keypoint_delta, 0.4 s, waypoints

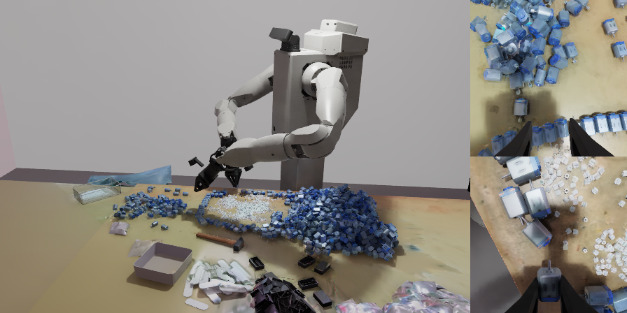R 1 829 1872, 16 98 -8, -47 0 -88, 19. L -166 762 1680, -58 79 18, 32 1 95, 32. Camera 871, 0 34 94, 100 0 0

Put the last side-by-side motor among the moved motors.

R347481488489499494515499523 L500500501502500503499500495
